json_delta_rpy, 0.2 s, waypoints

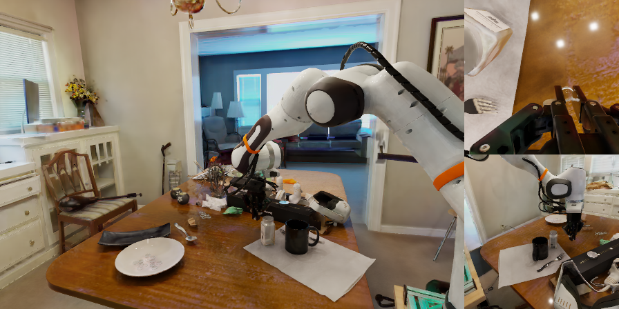R 587 -350 66, 1 0 -100, 98 -17 1, 15. Camera 210 561 519, 46 -87 -19, -88 -47 -1

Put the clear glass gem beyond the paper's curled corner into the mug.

{"arm": {"position": {"x": -62.8, "y": 22.4, "z": 56.0}, "rotation": {"roll": -0.6, "pitch": 0.9, "yaw": 0.3}, "grip": 0.00}}
